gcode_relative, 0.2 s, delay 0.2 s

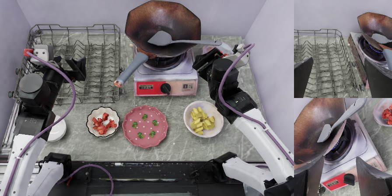R 336 -212 305, 97 -9 -24, -21 -81 -55, 54. L 299 248 347, 98 -18 3, -18 -96 21, 89. Camera -179 23 956, 48 -4 -87, -1 -100 4

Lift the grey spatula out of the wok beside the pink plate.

T1 G91 G1 X10.2 Y-2.0 Z-8.3 A4.8 B-1.9 C-4.3 S54.5
